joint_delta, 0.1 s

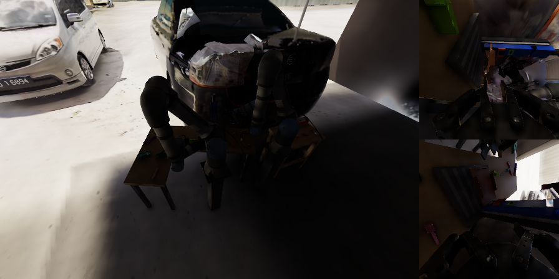R joints -42 -121 -152 52 93 -89, 404 12 645, 48 60 -64, 46 45 76, 87. L joints -15 -131 -146 -79 53 82, 287 200 585, 37 -93 -6, 9 -3 100, 35. Camera -509 482 1448, 66 -24 -71, -35 -94 0

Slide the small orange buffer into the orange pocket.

R521522501446481557501 L500500500500500500499
